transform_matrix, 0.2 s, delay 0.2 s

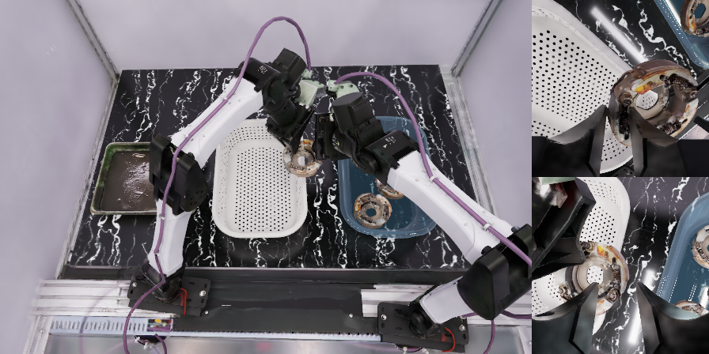R 330 -39 235, 65 40 -65, 38 -91 -18, 41. L 350 37 192, 12 -40 -91, -58 -77 27, 25. Camera -161 -2 973, 47 10 -88, 13 -99 -4
right matrix: 0.664 0.375 0.647 0.330 0.128 -0.909 0.396 -0.039 0.737 -0.180 -0.652 0.235; gripper: 0.041
left matrix: 0.804 -0.584 0.115 0.350 -0.499 -0.767 -0.403 0.037 0.323 0.266 -0.908 0.192; gripper: 0.025

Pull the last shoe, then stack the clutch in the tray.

right matrix: 0.677 0.377 0.632 0.329 0.132 -0.907 0.399 -0.038 0.724 -0.187 -0.664 0.231
left matrix: 0.800 -0.588 0.115 0.347 -0.499 -0.760 -0.417 0.036 0.333 0.276 -0.902 0.197; gripper: 0.000
